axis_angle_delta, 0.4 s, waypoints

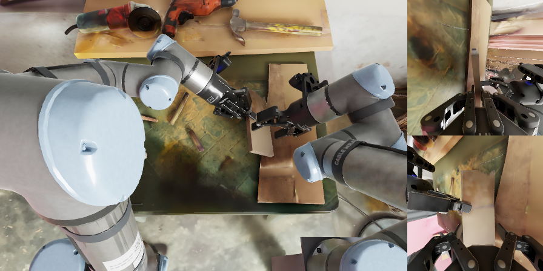R 350 -137 86, 0 62 -79, -1 -79 -62, 88. L 396 -101 91, -31 -75 -58, 0 -61 79, 17. Camera 12 -6 839, 40 4 -92, 1 -100 -4

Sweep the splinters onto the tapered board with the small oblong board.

right position: 0.0 -0.2 0.2; rotation: 0.00 0.01 1.00 3.2; gripper: 5.2
left position: -0.2 0.5 0.0; rotation: 0.75 0.13 0.64 0.7; gripper: 0.0
